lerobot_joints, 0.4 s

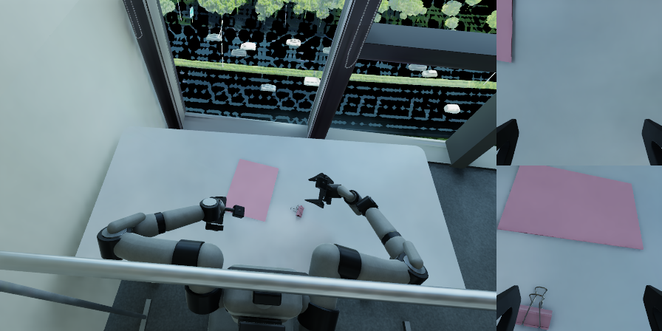R joints -24 73 -36 -103 30 -15 -50, 458 -195 163, 24 80 -55, 97 -15 21, 89. L joints -55 74 -74 -142 -6 59 -58, 299 182 153, -1 0 -100, -100 -1 1, 89. Camera -108 45 1259, 52 2 -85, 8 -100 2
{"right_j1.pos": -24.1, "right_j2.pos": 72.8, "right_j3.pos": -36.2, "right_j4.pos": -102.7, "right_j5.pos": 30.4, "right_j6.pos": -14.9, "right_j7.pos": -50.2, "right_grip.pos": 99, "left_j1.pos": -54.7, "left_j2.pos": 73.6, "left_j3.pos": -74.4, "left_j4.pos": -142.3, "left_j5.pos": -5.6, "left_j6.pos": 58.6, "left_j7.pos": -57.9, "left_grip.pos": 99}

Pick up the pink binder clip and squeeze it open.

{"right_j1.pos": -30.8, "right_j2.pos": 72.4, "right_j3.pos": -49.3, "right_j4.pos": -99.4, "right_j5.pos": 31.3, "right_j6.pos": -8.7, "right_j7.pos": -46.0, "right_grip.pos": 99, "left_j1.pos": -54.7, "left_j2.pos": 73.6, "left_j3.pos": -74.4, "left_j4.pos": -142.3, "left_j5.pos": -5.6, "left_j6.pos": 58.6, "left_j7.pos": -57.9, "left_grip.pos": 99}
